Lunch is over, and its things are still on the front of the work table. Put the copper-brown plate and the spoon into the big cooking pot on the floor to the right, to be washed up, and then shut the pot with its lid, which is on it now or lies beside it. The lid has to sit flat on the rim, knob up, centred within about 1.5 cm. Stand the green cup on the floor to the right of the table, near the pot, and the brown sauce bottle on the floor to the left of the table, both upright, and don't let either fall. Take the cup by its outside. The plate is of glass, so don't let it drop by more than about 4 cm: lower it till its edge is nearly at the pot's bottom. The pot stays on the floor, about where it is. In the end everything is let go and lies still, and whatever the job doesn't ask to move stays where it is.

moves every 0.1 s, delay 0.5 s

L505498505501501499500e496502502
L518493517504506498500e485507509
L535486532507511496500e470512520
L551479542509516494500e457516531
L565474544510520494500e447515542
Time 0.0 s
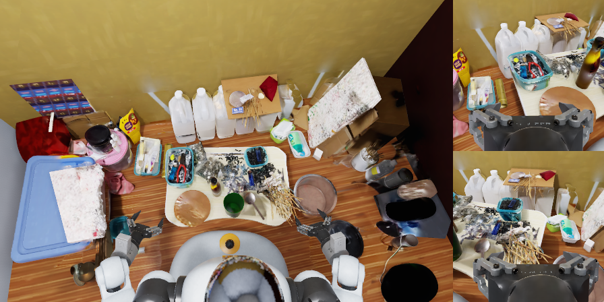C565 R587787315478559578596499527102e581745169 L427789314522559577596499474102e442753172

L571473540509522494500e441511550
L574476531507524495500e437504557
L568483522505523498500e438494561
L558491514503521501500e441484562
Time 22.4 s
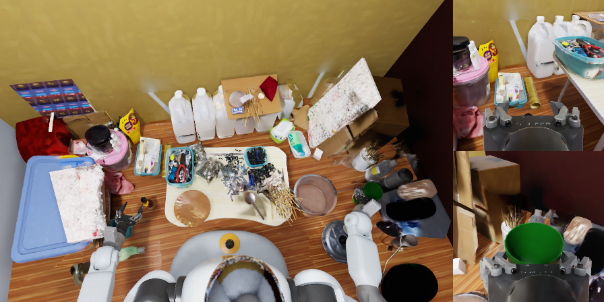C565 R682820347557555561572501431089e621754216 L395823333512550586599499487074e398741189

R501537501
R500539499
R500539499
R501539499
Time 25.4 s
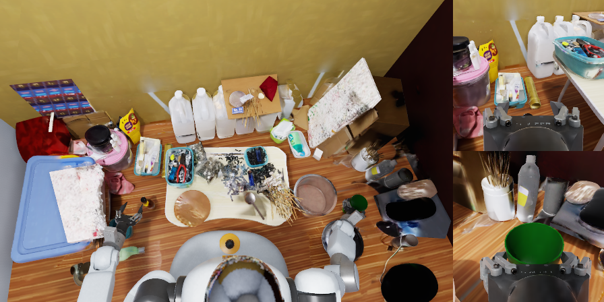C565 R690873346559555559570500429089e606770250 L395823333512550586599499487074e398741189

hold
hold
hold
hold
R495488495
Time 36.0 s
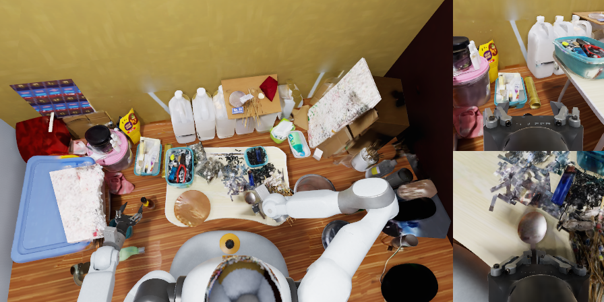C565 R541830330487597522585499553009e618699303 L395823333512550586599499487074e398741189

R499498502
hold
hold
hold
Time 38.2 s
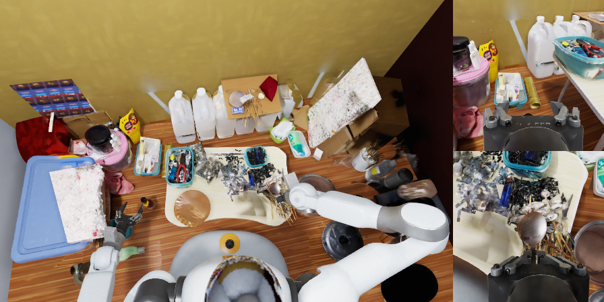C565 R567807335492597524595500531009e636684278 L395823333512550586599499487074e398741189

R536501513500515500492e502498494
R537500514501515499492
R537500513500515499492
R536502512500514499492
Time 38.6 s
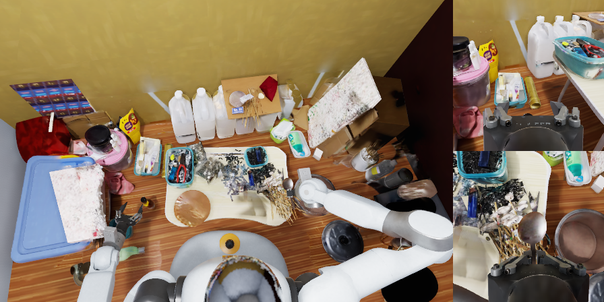C565 R581807341498597525599500510009e639685273 L395823333512550586599499487074e398741189

R536503514500514499492
R533508512500512500492
R531511511501509500492
R528517508500507500492
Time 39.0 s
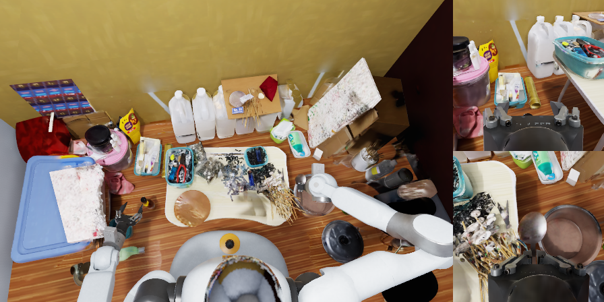C565 R592807345502597525600500492009e640685270 L395823333512550586599499487074e398741189

R527522506500505499492
R526527505
R524530502
R524532501
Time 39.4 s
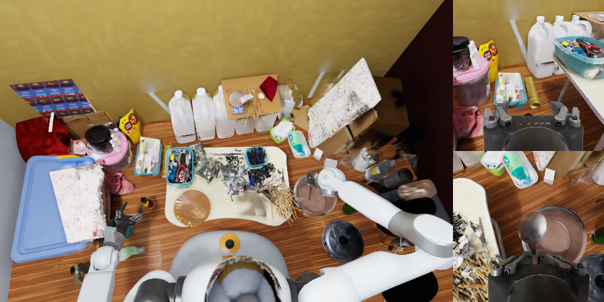C565 R607809351507597524596500472009e640686270 L395823333512550586599499487074e398741189

R524532501
R522533501e496517512
R519534501e495519513
R513535500
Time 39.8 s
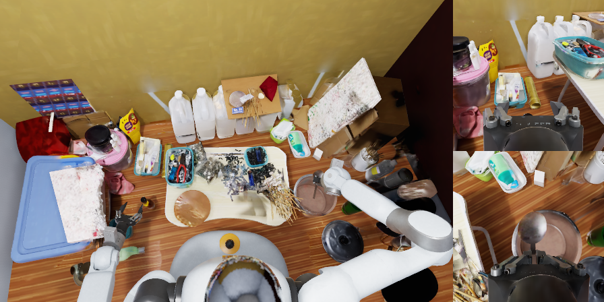C565 R616817355508596525594500467009e639688273 L395823333512550586599499487074e398741189

R511535500
R508537499
R506538498
R504538497
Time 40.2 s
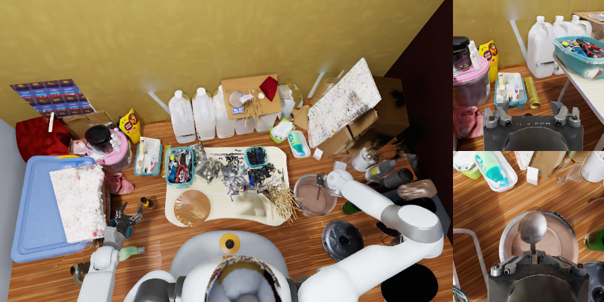C565 R624829357509596525594500466009e637693278 L395823333512550586599499487074e398741189

R504538498e490528511
R503538498e490531509
R503539497
R503539498
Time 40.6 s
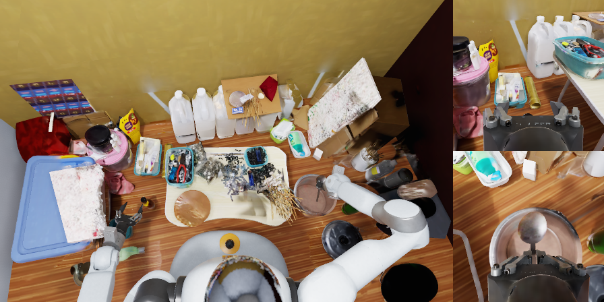C565 R628843357509596525594500466009e634700284 L395823333512550586599499487074e398741189

R504538498
R503538498
R503538497
R503538498e482538501
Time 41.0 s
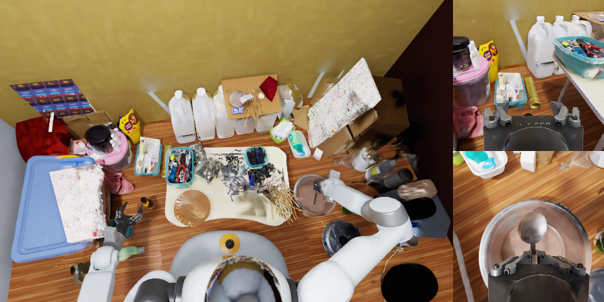C565 R629856357509597525594500466009e630709289 L395823333512550586599499487074e398741189

R504538498e481539499
R502525497
R501521497
R501521500
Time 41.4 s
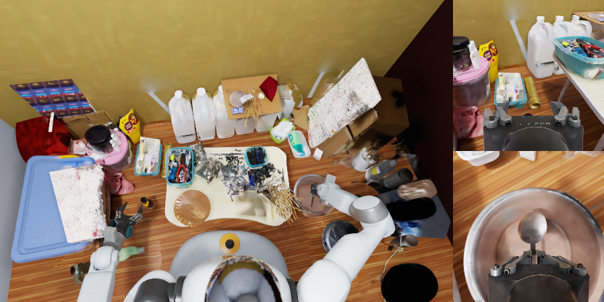C565 R629872357509597524594500466009e623722293 L395823333512550586599499487074e398741189

R500523498
R502515497
R502512498
R500512500
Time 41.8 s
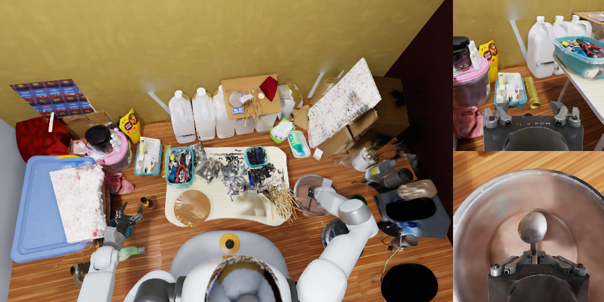C565 R630884357509597524594499466009e616734294 L395823333512550586599499487074e398741189

R499512499
R500509499
R501508499
R499508499
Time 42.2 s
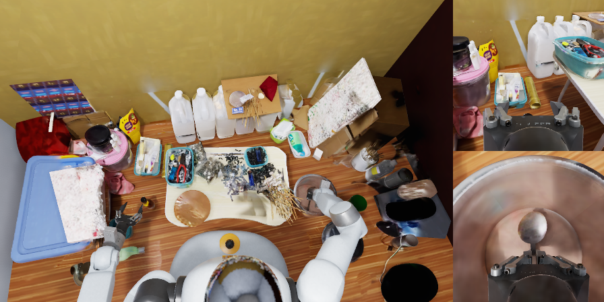C565 R630890357509597524594499466009e612740294 L395823333512550586599499487074e398741189

R499508499
R499507499
R499505499
R499503499
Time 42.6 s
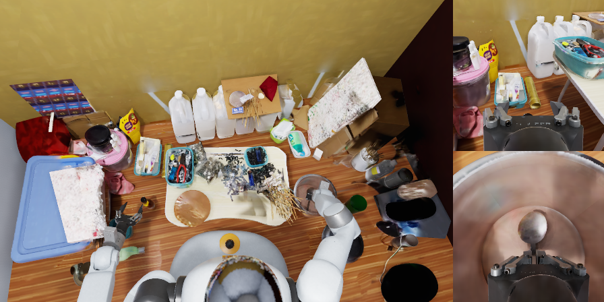C565 R630894357509597524594499466009e607746293 L395823333512550586599499487074e398741189

R499502500
R499502500
R498501499
R498501499
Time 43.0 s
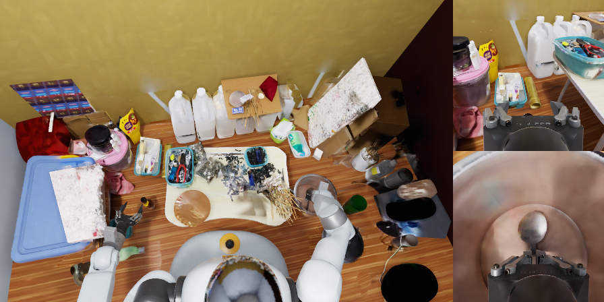C565 R630897357509597524594499466009e604749293 L395823333512550586599499487074e398741189

hold
hold
hold
hold
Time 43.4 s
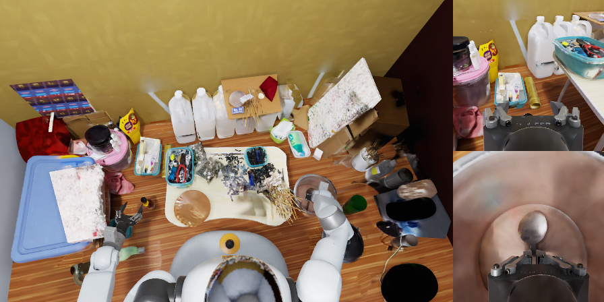C565 R630897357510597524594499466009e603750292 L395823333512550586599499487074e398741189

hold
R499501500499500500522
R500501499499500500522
R501500500500500500518
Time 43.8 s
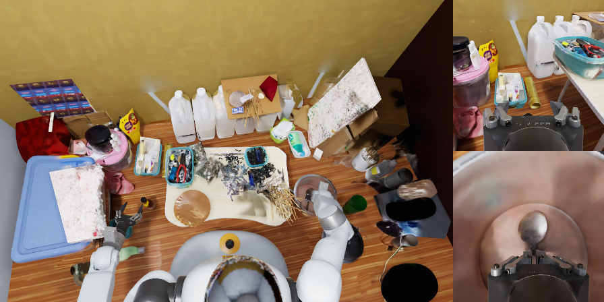C565 R630897357510597524594499466009e603750292 L395823333512550586599499487074e398741189

R501500499500500500506
hold
hold
hold
R501485500
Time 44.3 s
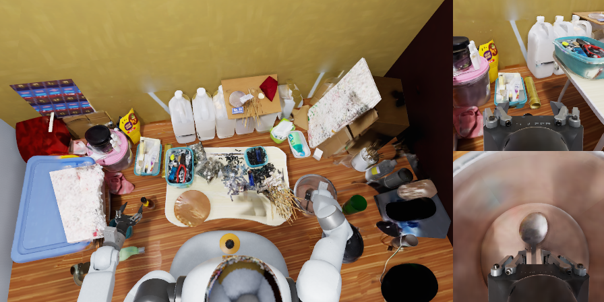C565 R630897357509597524594499466027e603750292 L395823333512550586599499487074e398741189

R501471500
R498453502
R492444501
R490439500
R489439500e540453475
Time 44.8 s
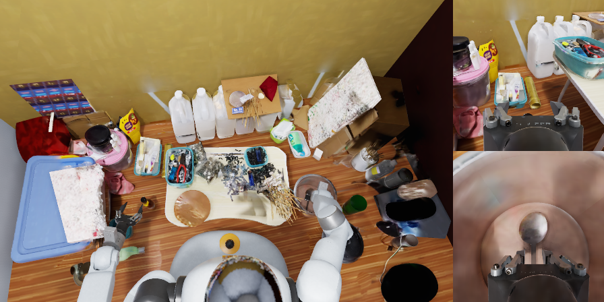C565 R630897356509597523594499466030e605748292 L395823333512550586599499487074e398741189

R489440498e536460468
R487439500502501503500
R488438501
R490438501
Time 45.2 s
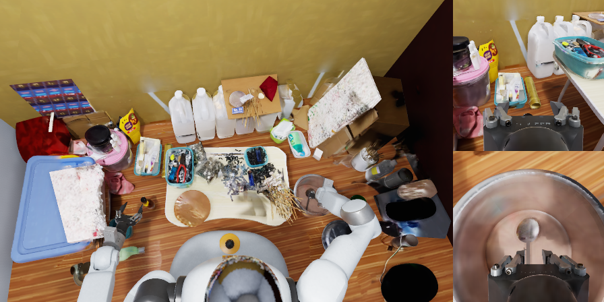C565 R632882355511597523594498466030e619731293 L395823333512550586599499487074e398741189

R490438501
R490438500
R491438501e514485462
R491438501e511489462
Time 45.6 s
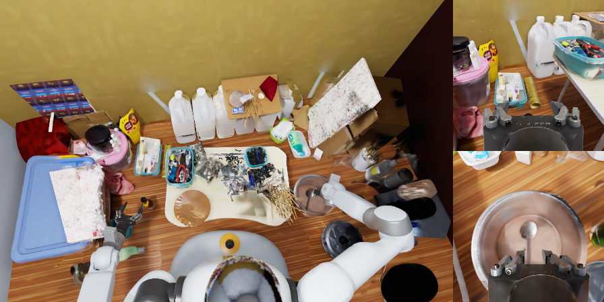C565 R630855352510597522594498466030e634712281 L395823333512550586599499487074e398741189

R492447502
R493455502
R495474502
R497489504
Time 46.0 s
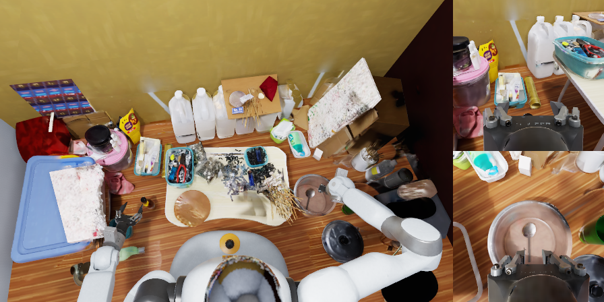C565 R628832350510597522594498466030e642701268 L395823333512550586599499487074e398741189

R499498501
hold
hold
hold
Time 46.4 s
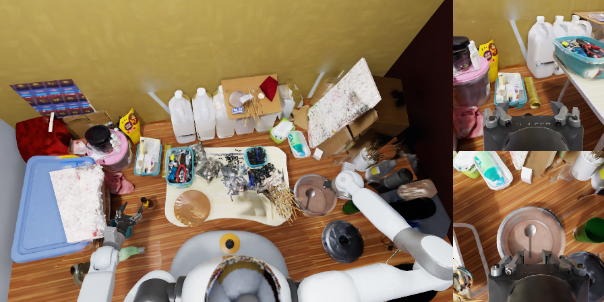C565 R626813349509597523594499466030e645698257 L395823333512550586599499487074e398741189

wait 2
R491498499500500502500
R482496497501500504500
R474493495502500506500
R468492493502500507500
R465491493502500507500
R465491492502500508500
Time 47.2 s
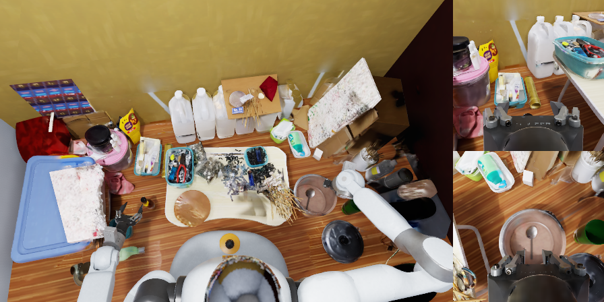C565 R625811349509597524594500466030e645697255 L395823333512550586599499487074e398741189

R466492492503500508500
R466493492503500508500
R464495491502499508500
R465496491502499508500
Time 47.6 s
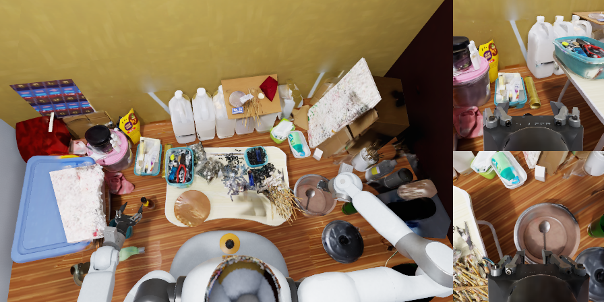C565 R614809346500597526593509466030e646697252 L395823333512550586599499487074e398741189

R465498490502500508500
R465500490501500509500
R464501489501500509500
R466502489501500508500
